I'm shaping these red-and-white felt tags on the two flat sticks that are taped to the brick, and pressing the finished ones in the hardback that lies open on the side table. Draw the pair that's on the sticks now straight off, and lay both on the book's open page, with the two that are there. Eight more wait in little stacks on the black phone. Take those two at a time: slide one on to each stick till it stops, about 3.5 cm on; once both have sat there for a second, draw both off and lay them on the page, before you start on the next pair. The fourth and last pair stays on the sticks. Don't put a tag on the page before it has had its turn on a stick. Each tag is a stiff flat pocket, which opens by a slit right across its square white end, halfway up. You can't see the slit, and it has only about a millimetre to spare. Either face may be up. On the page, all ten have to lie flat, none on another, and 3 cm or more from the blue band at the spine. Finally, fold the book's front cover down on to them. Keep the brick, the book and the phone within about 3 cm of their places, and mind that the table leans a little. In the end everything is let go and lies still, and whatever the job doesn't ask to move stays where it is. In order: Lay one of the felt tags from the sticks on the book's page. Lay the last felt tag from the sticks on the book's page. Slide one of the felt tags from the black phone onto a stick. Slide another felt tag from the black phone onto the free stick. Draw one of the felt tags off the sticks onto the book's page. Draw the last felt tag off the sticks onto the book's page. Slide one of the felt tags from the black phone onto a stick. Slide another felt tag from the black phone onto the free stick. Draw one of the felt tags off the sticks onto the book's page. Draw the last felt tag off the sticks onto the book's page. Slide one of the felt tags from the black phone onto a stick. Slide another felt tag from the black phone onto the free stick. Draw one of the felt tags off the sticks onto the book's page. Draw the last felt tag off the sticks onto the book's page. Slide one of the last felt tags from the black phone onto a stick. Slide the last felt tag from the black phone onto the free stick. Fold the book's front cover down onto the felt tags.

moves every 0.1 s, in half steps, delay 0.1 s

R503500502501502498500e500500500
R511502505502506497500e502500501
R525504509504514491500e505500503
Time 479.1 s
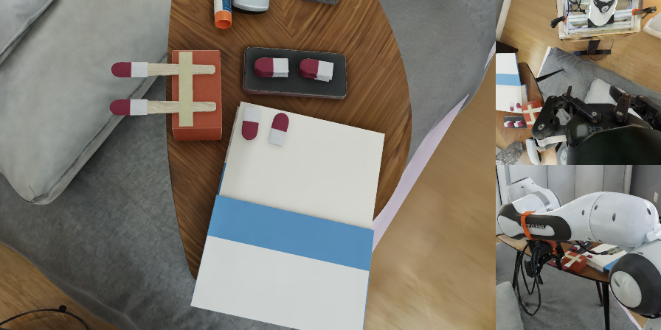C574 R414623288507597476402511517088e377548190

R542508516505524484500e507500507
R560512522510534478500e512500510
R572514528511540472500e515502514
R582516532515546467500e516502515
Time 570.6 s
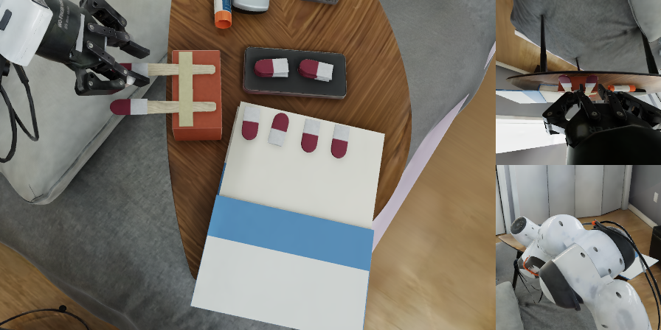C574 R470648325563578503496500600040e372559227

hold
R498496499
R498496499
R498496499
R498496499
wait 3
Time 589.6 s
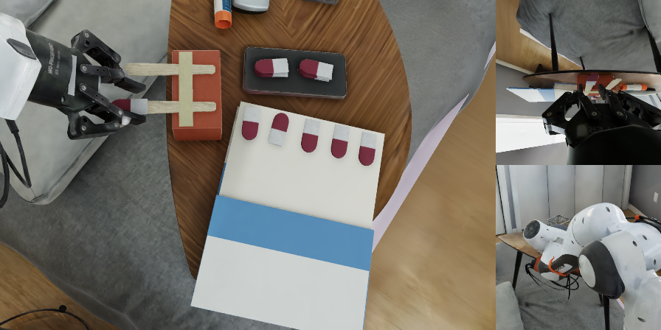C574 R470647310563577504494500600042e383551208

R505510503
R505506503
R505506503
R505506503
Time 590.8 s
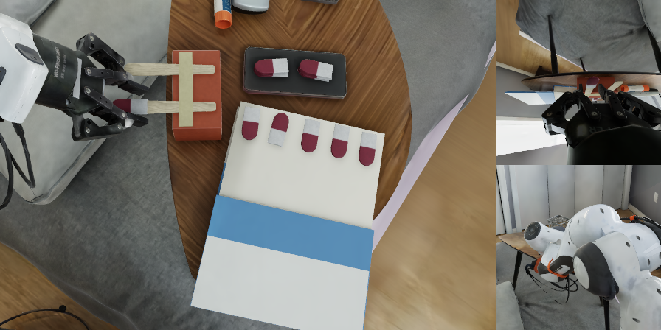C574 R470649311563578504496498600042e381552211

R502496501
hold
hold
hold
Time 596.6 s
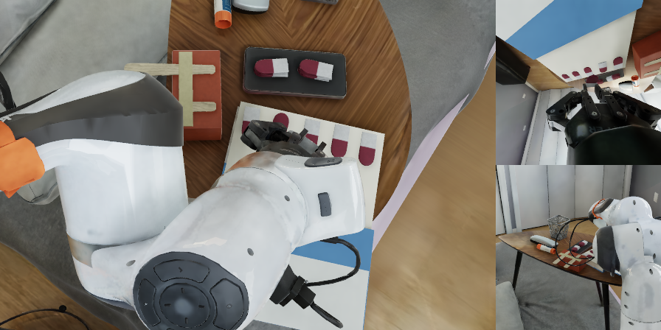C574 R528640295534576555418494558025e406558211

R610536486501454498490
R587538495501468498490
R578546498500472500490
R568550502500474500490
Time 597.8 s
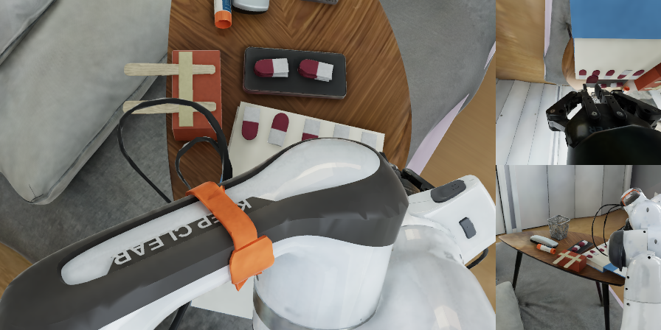C574 R547645292510574566402496520025e428573213

R523550491
R523544491
R521540490
R520536492
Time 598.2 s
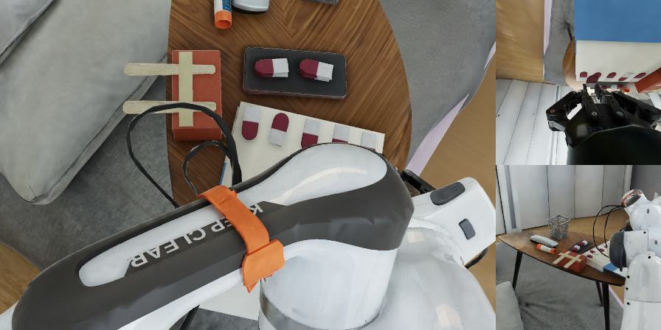C574 R547647292509574567402496518025e430575213

R520536492498504503490
R518536490498504503490
R517534492498504503490
R513524494
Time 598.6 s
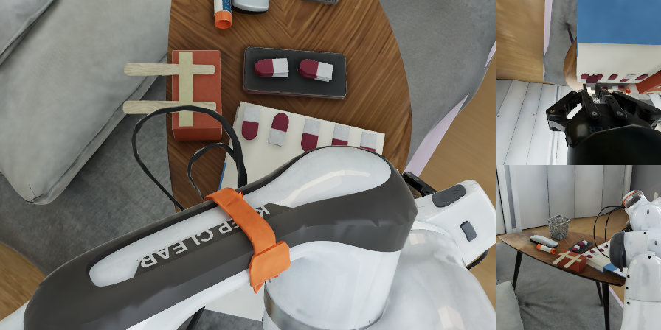C574 R548649292509574566402495518025e431576214

R509512497
R506500499
R500494500
R498492499
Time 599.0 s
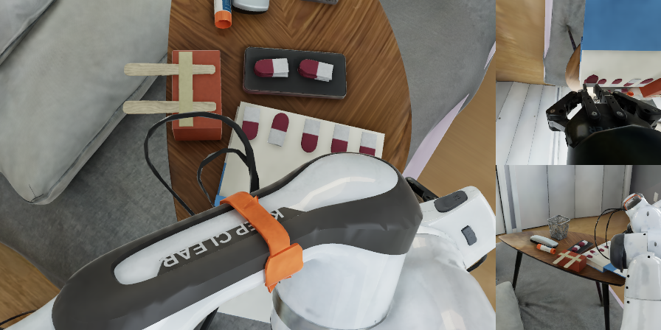C574 R550652291509575566402495519025e432578214

R496496499
R494498498
R494500498
R493500500
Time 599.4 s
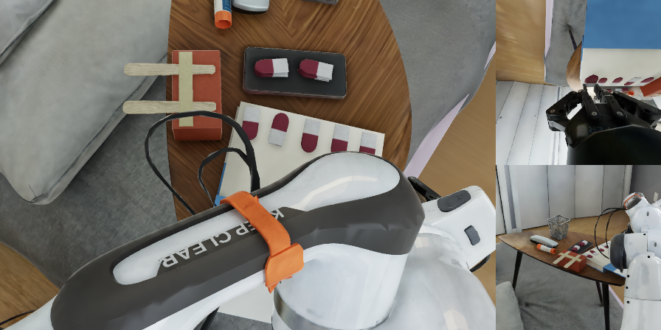C574 R550651291509575566402495519025e432578214

R494500498
R494500498
R495500497
R495500497
R493512496
R493520496
R493526496
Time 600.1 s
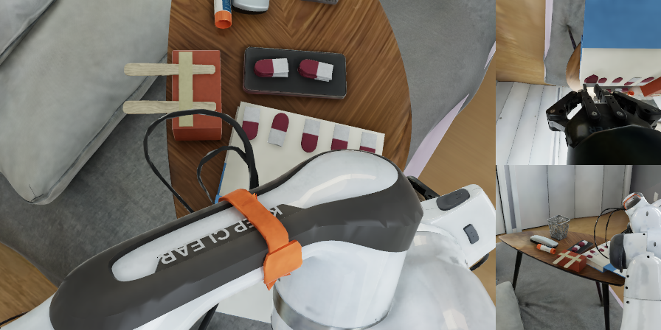C574 R550652291509575566402494520025e432578214

R495526497
R498526499
R502526501502500497490
R503524502
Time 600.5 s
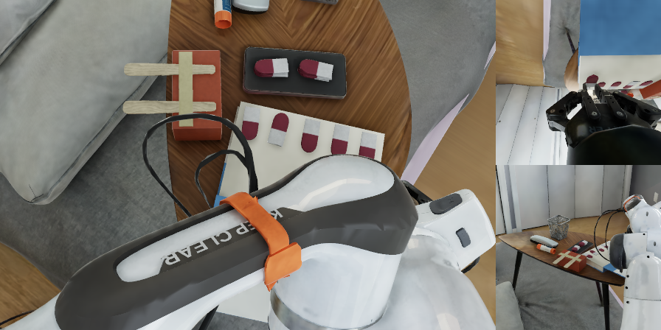C574 R549655291507575565402492520025e432578214

R506524502
R508526503502500494490
R509522504502500494490
R512518503502500494490
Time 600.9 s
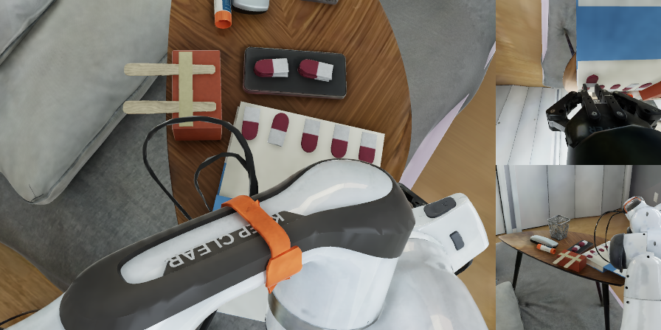C574 R548657291507575566402491520025e432578214

R514514504503500492490
R514512504503500492490
R514510504501500491490
R512510503500500493490
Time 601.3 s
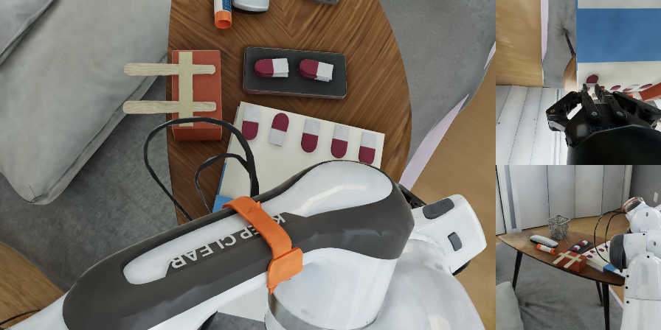C574 R548657291507575566402491520025e432578215

R509510504
R507508504
R503504502
hold
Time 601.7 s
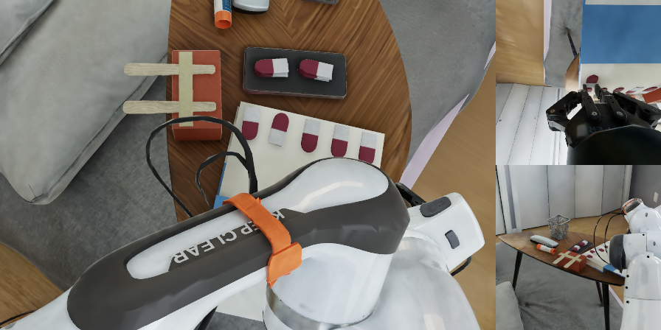C574 R549659291509575566402494520025e433579215

hold
hold
hold
hold
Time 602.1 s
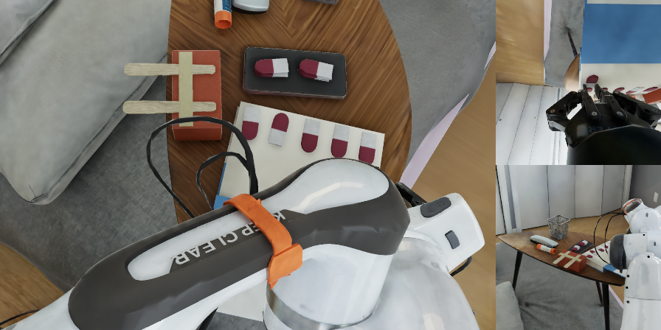C574 R549659291509575566402494520025e433579215

R501500498500500500514
R501500498500500500507
R501500498500500500507
hold
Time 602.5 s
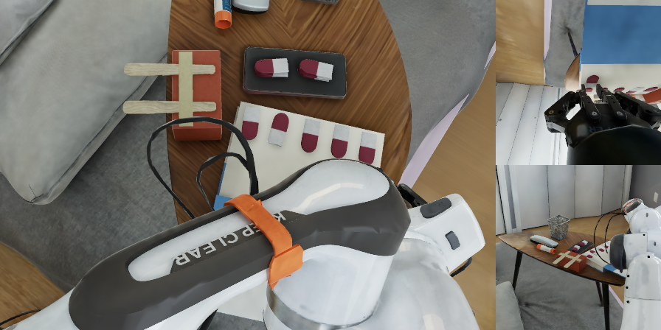C574 R549659291509575566402494520031e433579215

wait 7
R501478503
R501454503
R497444519500516500506
R490438537499530502506
R483450551496544502500
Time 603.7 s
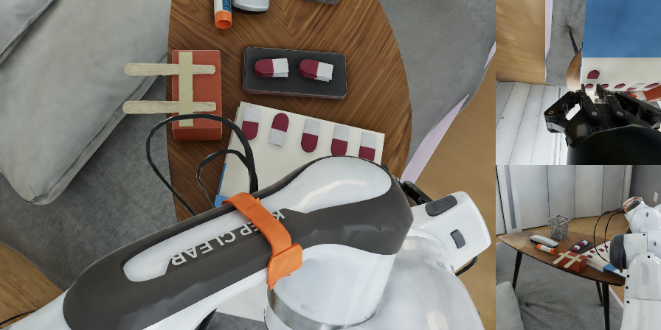C574 R550655292511574566403495523035e432578215

R474470557493552503500
R469488551492556505500
R468496541491558503500
R472498532491558503500
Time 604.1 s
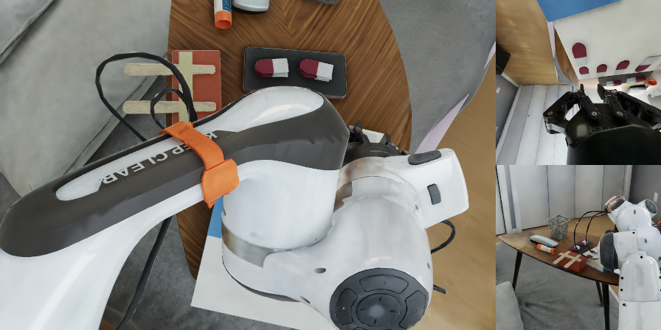C574 R549650305528574561412494548037e425575222

R474494529492558502500
R475492527493560503500
R478490526493560503500
R482490527494560501500
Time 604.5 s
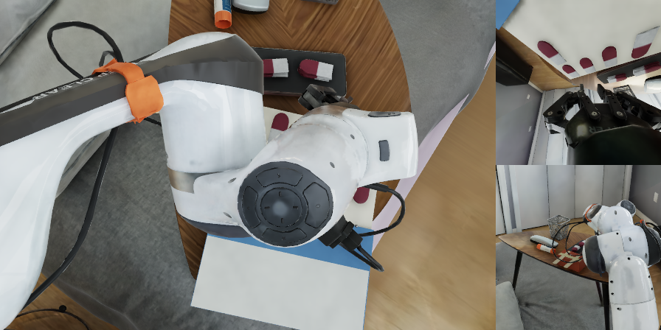C574 R545651312541576550427495568037e418575229

R489492531496560499500
R494496532494560498500
R497498534495560497500
R502494537493560496500
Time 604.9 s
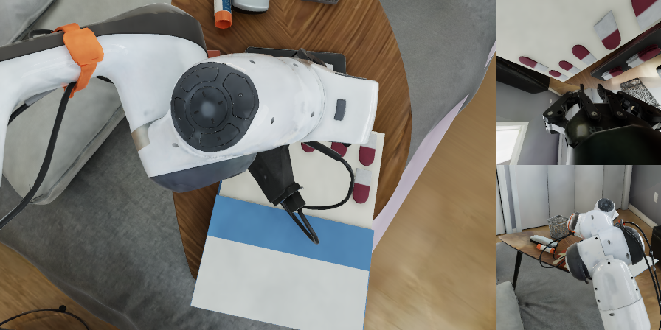C574 R541650317551578536449494586037e410577238

R506492542493558496500
R508490543493558496500
R509488542492558495500
R514488530492544495500
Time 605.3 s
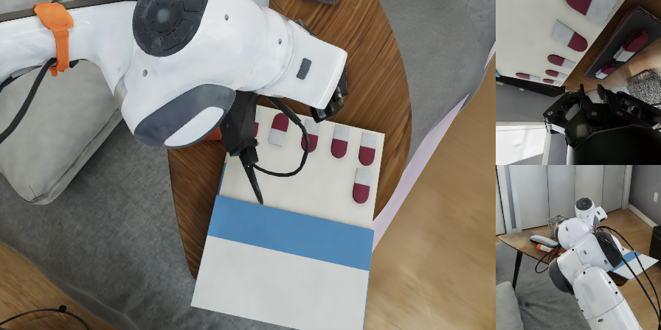C574 R539651323558579519474495597037e403584248

R513486528492540495500
R514488523492538495500
R512484518492538495500
R511484517494530494500
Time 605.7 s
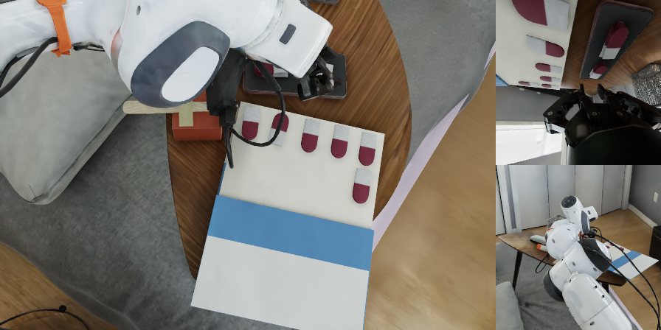C574 R538652327560580507493497600037e402593254

R512488515494526494500
R512492510494524494500
R512494508494524494500
R511494509494524494500
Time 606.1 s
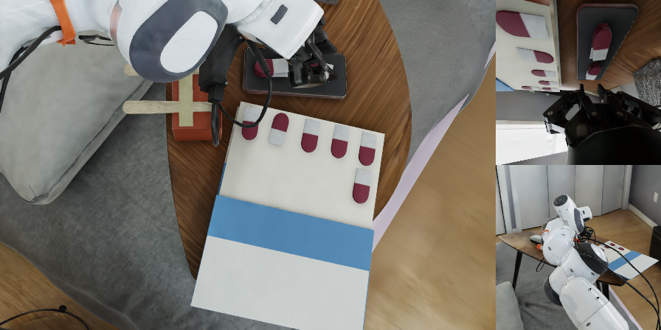C574 R538653330560580499504498600037e404598257

R510490507494518494500
R511486505494514494500
R512482500494510494500
R512480496494508494500
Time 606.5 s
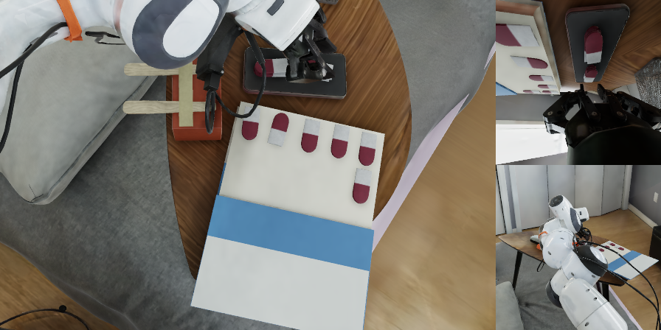C574 R538655332560580495510499599037e406602257

R510478495496506495500
R509480494496506495500
R505482496498506496500
R503490499
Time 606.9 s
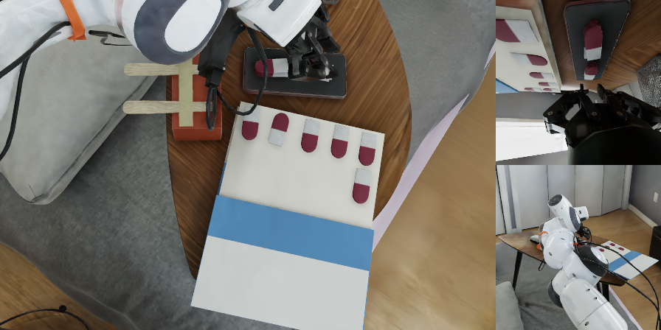C574 R539653331561579492513500599037e408603257

hold
hold
hold
hold
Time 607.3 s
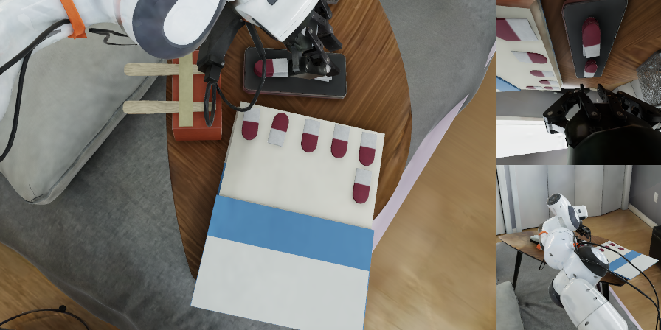C574 R539652331562578491514500599037e408604257

hold
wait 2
R498508499500502500500
R497518498500506500500
R497524498500508500500
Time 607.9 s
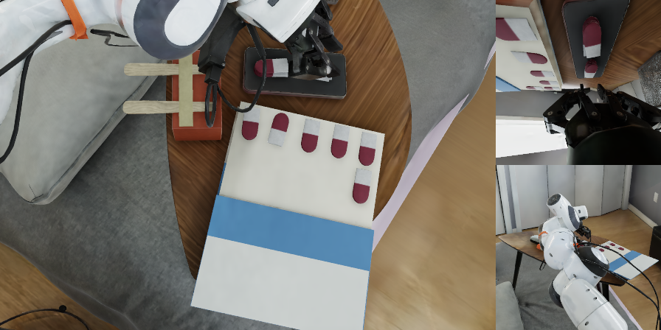C574 R539653331562578491514500599037e408604257

R497522501498508499500
R497520501498506499500
R499518502498506499500
R500518500500506500500
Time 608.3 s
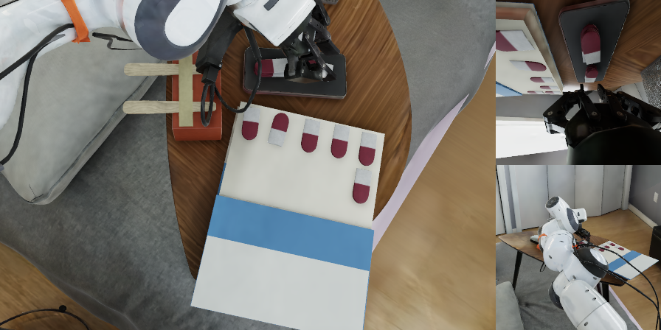C574 R538656331562578489518500598037e409606258

R501516498
R503514499
R503510499
R502506501
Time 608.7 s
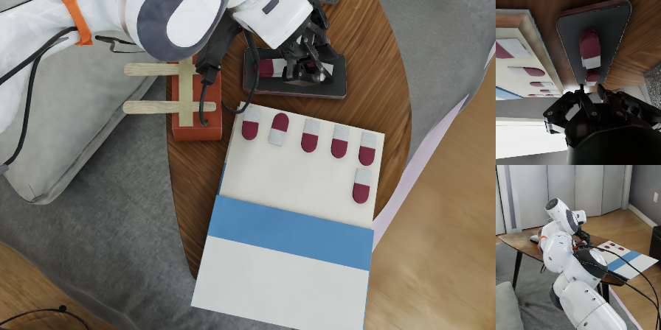C574 R538658331561578487520500598037e409608258

hold
hold
hold
hold
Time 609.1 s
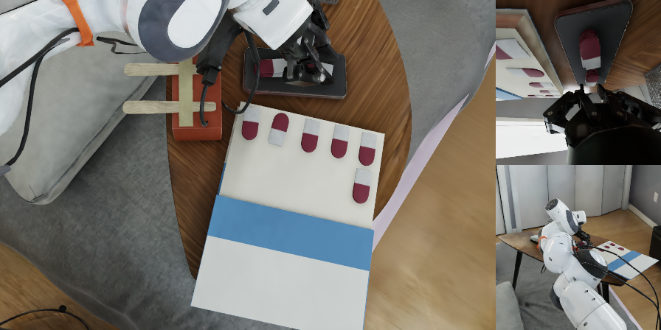C574 R539659331561578487520500598037e409608258

hold
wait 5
R497500501500500500462
R497500501500500500462
R497500501500500500466
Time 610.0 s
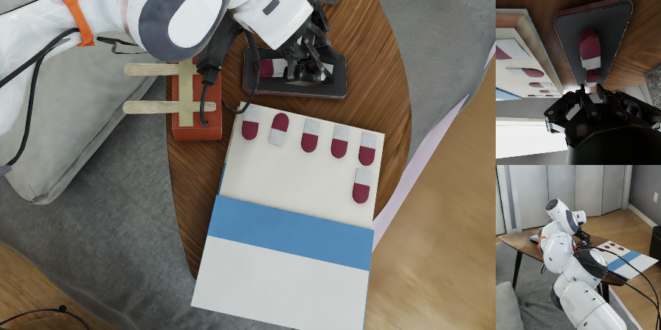C574 R539659331561578487520500598029e410608258

R497500501500500500476
R498500499500500500476
R498500499500500500476
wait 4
R500484500
R500468500
R498436499500498500490
R497408498500496500490
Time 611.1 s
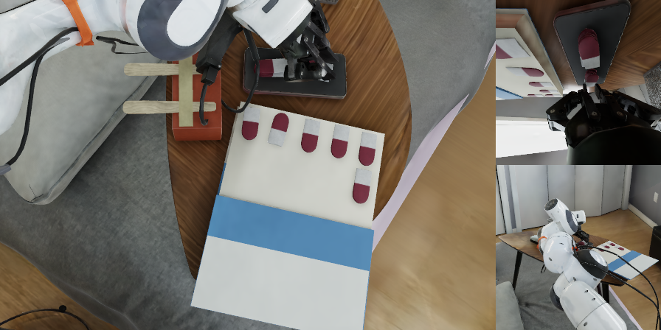C574 R539657331562577487520501598025e409607258

R471408493501492503490
R443420489501490503490
R420440483499488504490
R398468481498488506490
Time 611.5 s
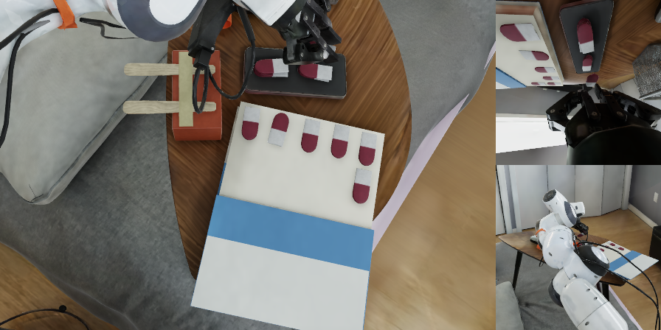C574 R535644332564576489517499598025e404600257

R388488477498488506490
R387500472498488506490
R415506469499490504490
R419506466499492504490
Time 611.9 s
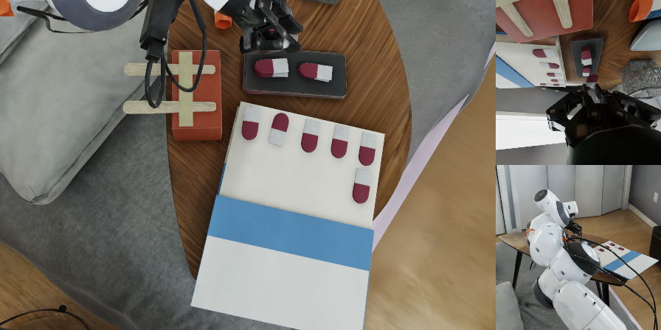C574 R521641333563577491514501599025e392592257

R420502465502492504490
R412498466503490502490
R426496471505492503490
R418496472505492503490
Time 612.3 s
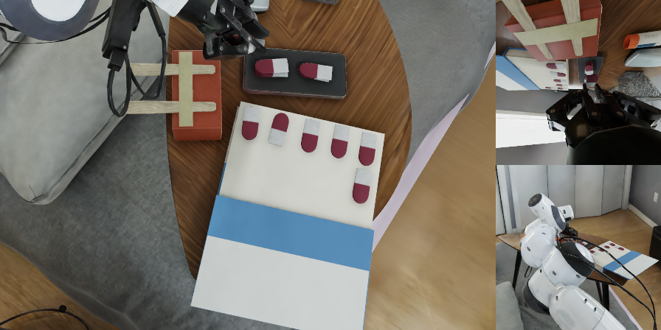C574 R510641331564577492510502599025e380585255

R416496471505492503490
R407494470505492503490
R427496473507494504490
R421498475507494504490
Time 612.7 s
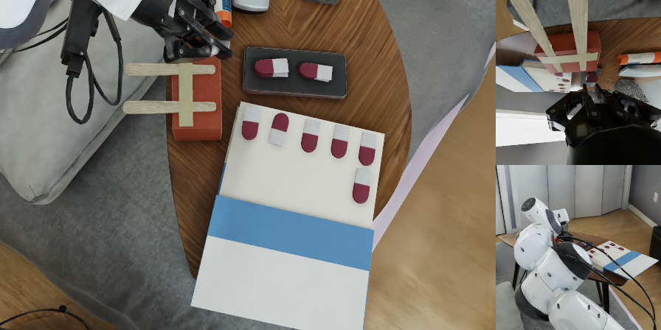C574 R497641330564577494507503600025e371579251

R421496475507494504490
R412496474507492504490
R429496477507492504490
R424496477507492504490
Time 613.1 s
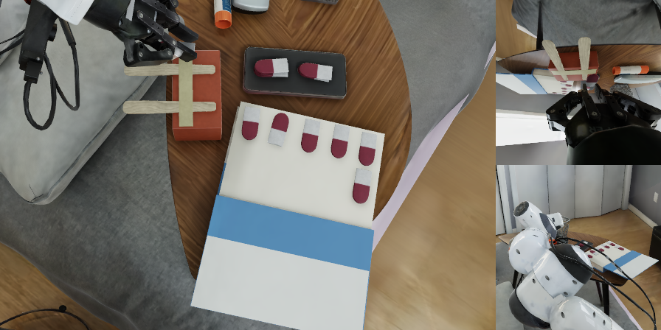C574 R485640329564577495504503600025e362575246

R423496476507492504490
R414496475507492504490
R430498478507494504490
R427500481508492505490
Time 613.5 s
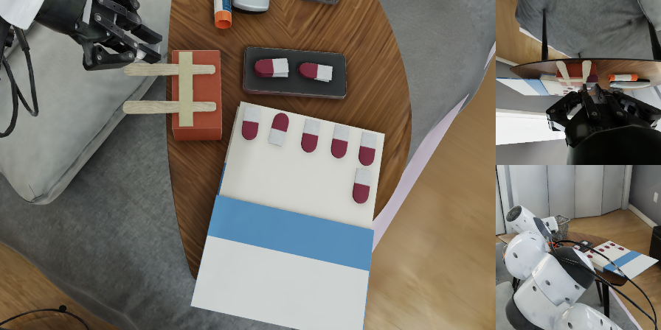C574 R473639327564576497501503600025e355571240

R425500480508492505490
R420498479508492505490
R437500483508494505490
R448514485507494504490
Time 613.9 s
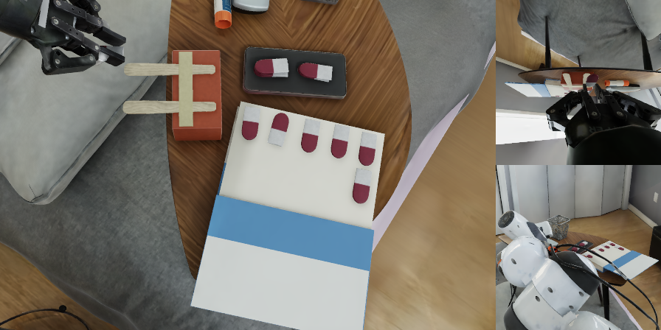C574 R462639326565576499498502600025e348569233

R459524485506494506490
R468526486507496504490
R483528489507496504490
R495526492507498504490
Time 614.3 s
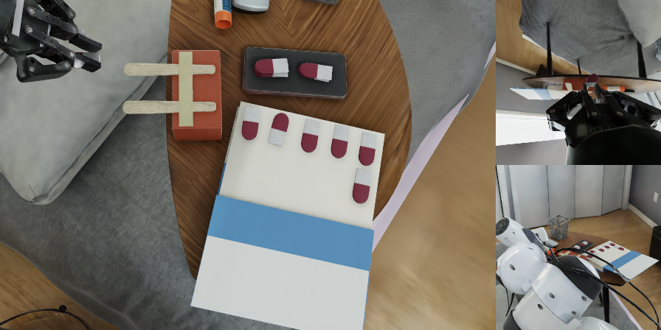C574 R454642325564577500496502600025e345568230

R507524493507498504490
R510522495507498504490
R510518499507498504490
R516512501508498503490
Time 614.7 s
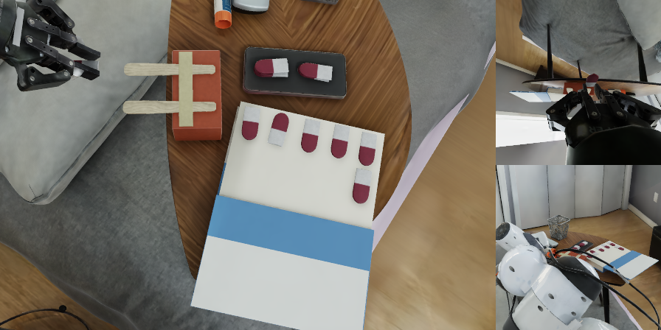C574 R453646324564577501496503600025e344568230

R519508503508498503490
R525506502508498503490
R523504501507500504490
R519502503507498504490
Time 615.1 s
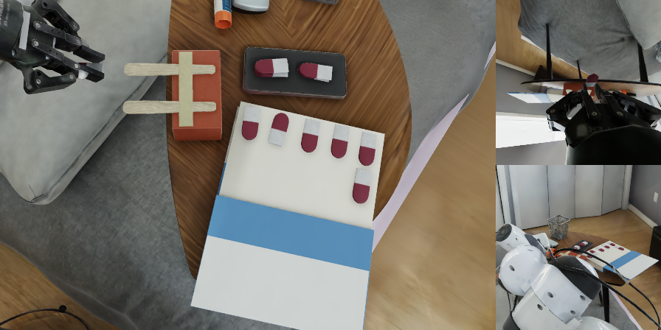C574 R455647324564577501496502600025e345568230

R514500504507498504490
R508498505507498504490
R507498504507498504490
R507498504507498504490
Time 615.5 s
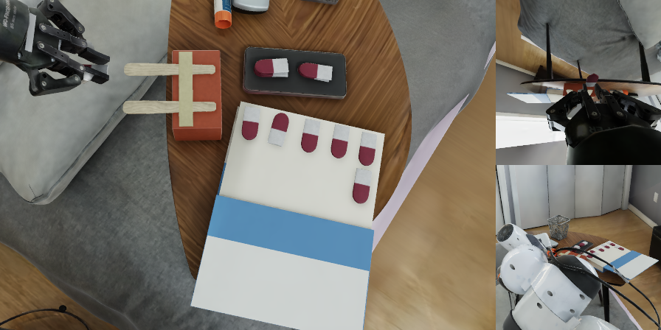C574 R456647324564577501496502600025e345568231

R507498504505498503490
hold
hold
R498504499
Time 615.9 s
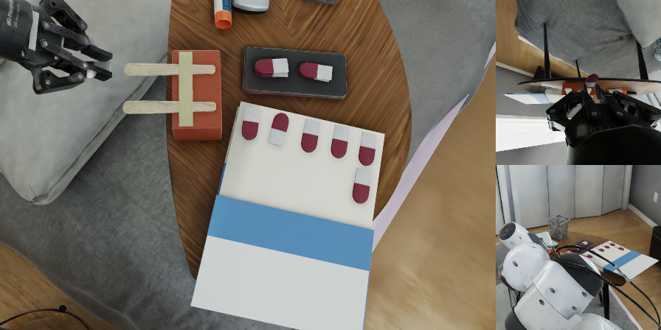C574 R457647325563577503496499600024e347567230

R497504498
R498502499
R499502497
hold
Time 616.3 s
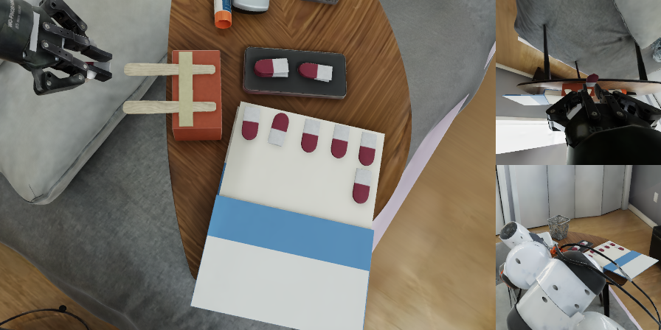C574 R457647325562578504495499600024e348566230

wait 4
R506498502
R512498500
R518498502500498500490
R523500501
R527500503
R527502503499496502490
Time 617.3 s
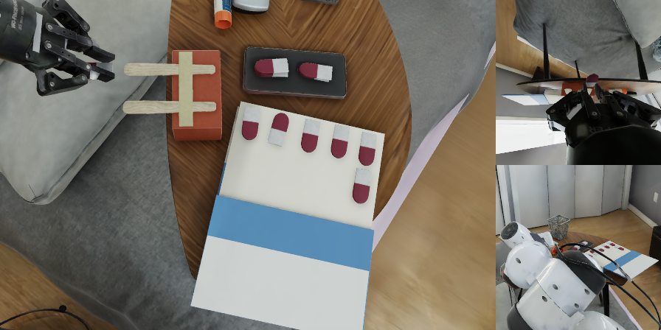C574 R458647324563578504495499600024e348566230

R520502506
R513500506
R506498506
R502498508
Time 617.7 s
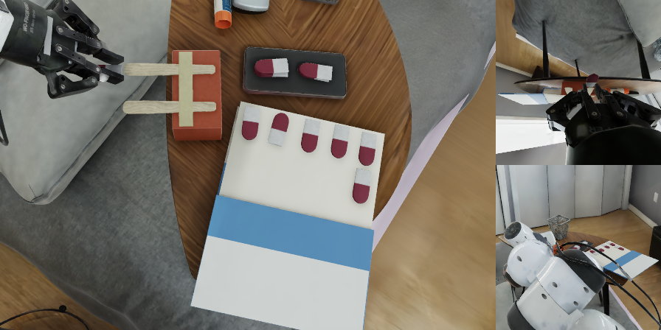C574 R461648324563578504495499600024e349566231

R502498508
R502498508
R503496507
R504494505
R502496504
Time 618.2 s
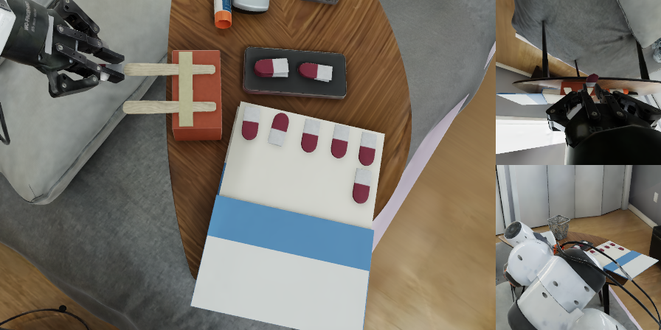C574 R461648325563578505494499600024e350566231

hold
hold
hold
hold
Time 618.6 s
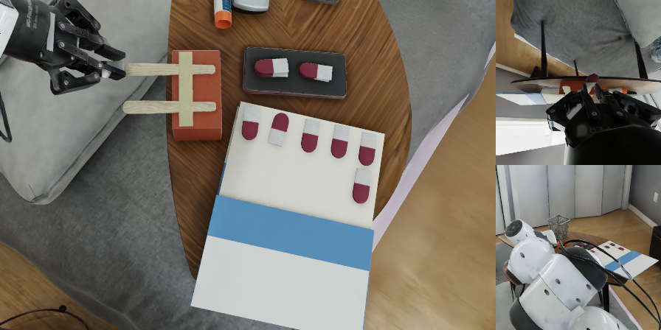C574 R461647325562578506493499600024e351566231

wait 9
R503498499
R506498499
R509498501
R512498500
R513498502
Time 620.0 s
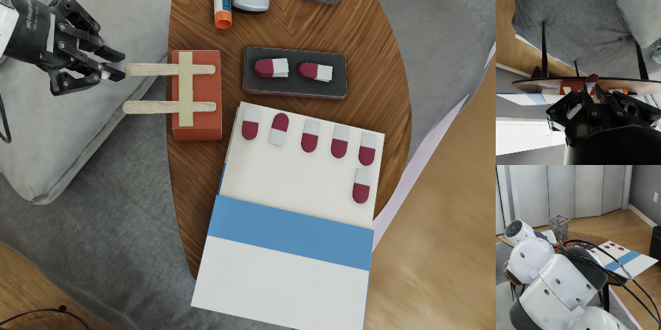C574 R461648325562579505493499600024e351566231

R513500502
R509500504
R507502504
R504502505
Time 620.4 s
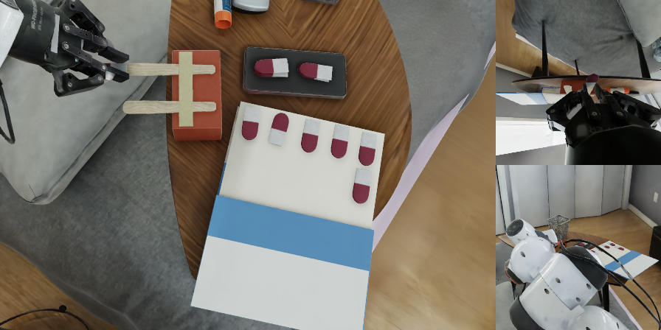C574 R463647324562578504494499600024e352566232

R502502504
R502502504
R502500504
R502500504
R502500504
hold
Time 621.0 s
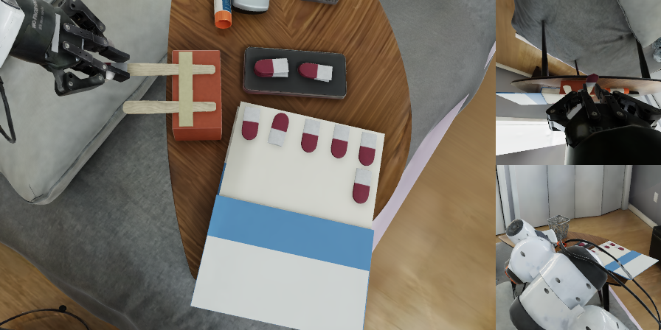C574 R463648325562579505494499600024e352566232

hold
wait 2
R512500500
R522500503
R521500501
